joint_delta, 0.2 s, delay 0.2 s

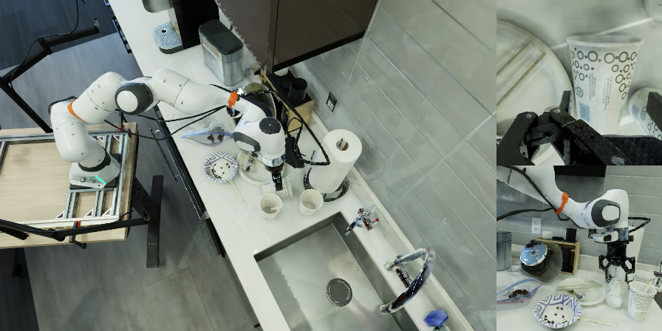R joints 21 55 -51 -71 38 119 146, 768 -166 99, 12 -13 -98, 10 -98 14, 77. Camera 625 -707 1307, 2 46 -89, 100 -6 0

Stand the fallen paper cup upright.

R468540518555509496508499
